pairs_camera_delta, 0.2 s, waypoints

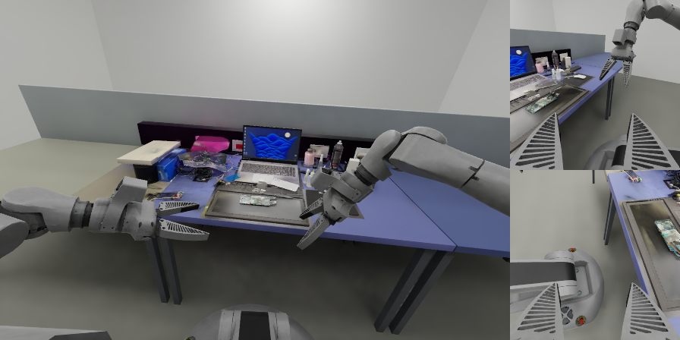R 148 187 642, -53 70 49, 23 -43 87, 119. L -153 138 568, 84 18 51, 40 43 -81, 119. Base. Camera 594, 5 -89 -46

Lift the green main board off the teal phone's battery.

R: position x=+0 y=+1 z=+0 rotation rx=-0.1 ry=+0.4 rz=+0.4 | L: position x=+0 y=+1 z=+0 rotation rx=+0.2 ry=+0.2 rz=-0.5 | base forward=+9 left=-3 turn_left=+0.3
